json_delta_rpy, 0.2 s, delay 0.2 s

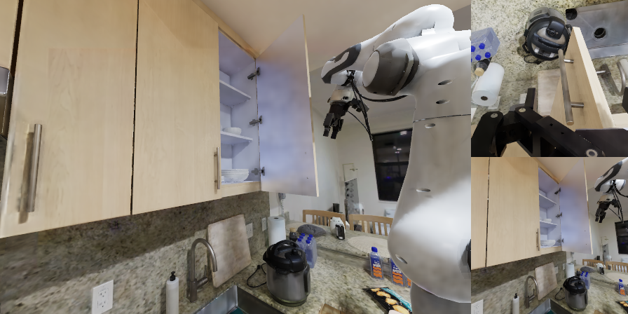R 292 -432 871, 35 -1 -94, 5 100 1, 88. Camera 30 449 709, 73 -68 10, -68 -73 -3

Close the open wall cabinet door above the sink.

{"arm": {"position": {"x": 0.1, "y": -0.1, "z": 0.4}}}
